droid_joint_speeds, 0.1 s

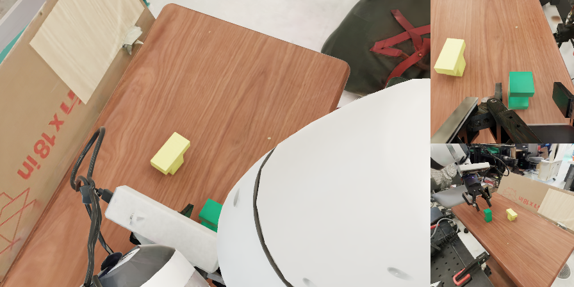R joints 34 42 -5 -110 -44 112 -27, 490 95 70, -3 -80 -60, -100 3 1, 61. Camera 356 350 863, 20 -41 -89, -90 -44 0

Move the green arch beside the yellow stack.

[-0.05, 0.03, 0.01, -0.01, -0.05, 0.05, 0.02, 0.30]
